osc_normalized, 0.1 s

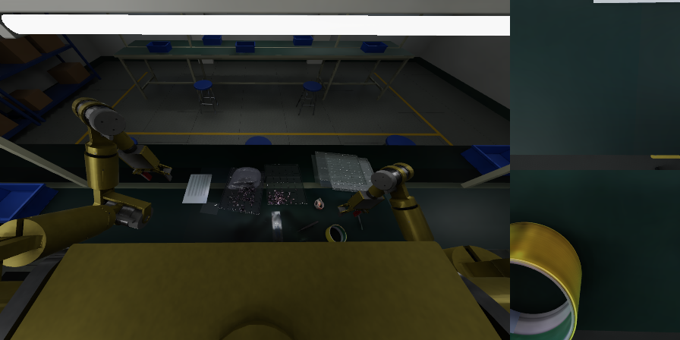R 287 -480 94, -11 2 -99, 0 -100 -2, 73. L 406 435 267, 0 2 -100, -2 -100 -2, 83. Base. Camera 63 1 836, 56 0 -83, -1 -100 0

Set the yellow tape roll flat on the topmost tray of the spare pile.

[-0.061, -0.009, -0.013, -0.017, 0.029, -0.064, -0.75, 0.000, 0.000, 0.000, 0.000, 0.000, 0.000, -1.00, 0.000, 0.000, 0.000]
